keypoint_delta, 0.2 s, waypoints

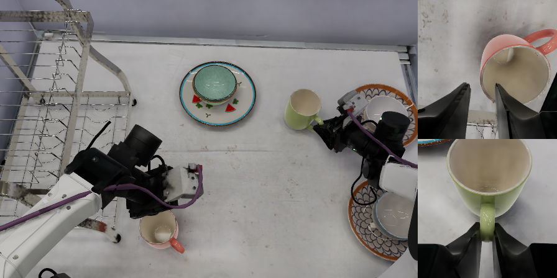R 295 839 443, -59 33 73, 78 0 63, 13. L -107 781 218, 43 90 3, 15 -4 -99, 30. Camera 908, 1 90 43, 100 -1 0

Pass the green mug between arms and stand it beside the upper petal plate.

R500500500510500508490500492 L501524502499500500502501491
